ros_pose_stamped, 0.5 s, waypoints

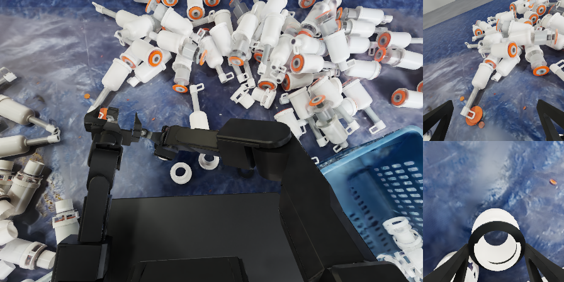R 382 116 90, 11 34 -93, 96 -29 1, 63. L 435 224 286, 92 0 -39, -12 -95 -29, 99. Camera 162 -11 955, 26 -6 -96, -4 -100 5
right_pose: {position: {x: 0.3824, y: 0.1157, z: 0.0904}, orientation: {x: -0.790, y: -0.585, z: -0.150, w: 0.105}}
right_gripper: {position: 0.0632}
left_pose: {position: {x: 0.4354, y: 0.2241, z: 0.2857}, orientation: {x: -0.824, y: 0.129, z: -0.545, w: 0.088}}
left_gripper: {position: 0.0994}

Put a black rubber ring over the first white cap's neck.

right_pose: {position: {x: 0.3934, y: 0.1187, z: 0.0812}, orientation: {x: -0.795, y: -0.582, z: -0.143, w: 0.091}}
right_gripper: {position: 0.0601}
